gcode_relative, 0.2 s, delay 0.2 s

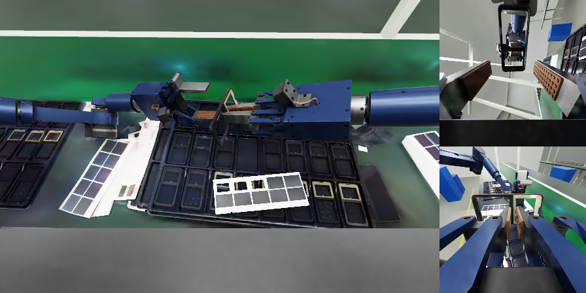R 280 -20 246, 32 86 -39, 94 -34 0, 8. L 319 21 236, -32 -89 31, -10 -30 -95, 63. Base. Head 0 57. Camera 22 2 533, 55 1 -84, 0 -100 -1

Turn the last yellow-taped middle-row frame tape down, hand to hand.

T1 G91 G1 X0.3 Y0.0 Z0.4 A0.0 B0.0 C0.0 S4.6
T2 G91 G1 X0.0 Y0.0 Z0.0 A0.0 B0.0 C0.0 S65.3
